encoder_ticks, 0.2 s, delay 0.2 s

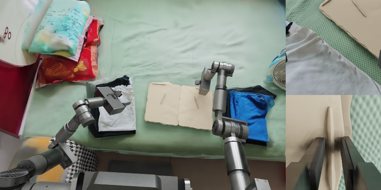R joints 158 -85 -82 -29 -6 91 -88, 670 -378 18, 9 -2 -100, 98 -19 10, 14. L joints -111 -90 138 -125 -12 92 -10, 500 98 180, 47 -53 -70, -75 -66 0, 80. Camera 42 -40 1194, 43 3 -90, 6 -100 -1
3847,1082,1115,1719,1975,3088,1049,14,785,1020,3623,631,1908,3100,1934,80

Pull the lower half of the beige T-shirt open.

3852,1082,1117,1729,1974,3090,1049,1,785,1020,3623,631,1908,3100,1934,80
